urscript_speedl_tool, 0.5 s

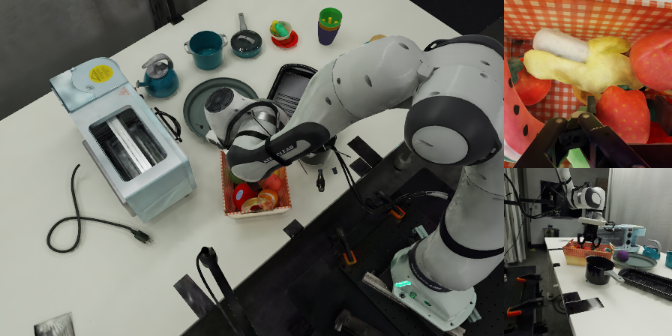R 2 994 471, 23 97 -7, 16 -11 -98, 60. Camera 1059, -1 89 45, 100 1 0

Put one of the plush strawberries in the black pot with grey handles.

speedl(in_tool([0.000, 0.000, 0.002, 0.00, 0.00, 0.00]), a=5)
rq_move(208)
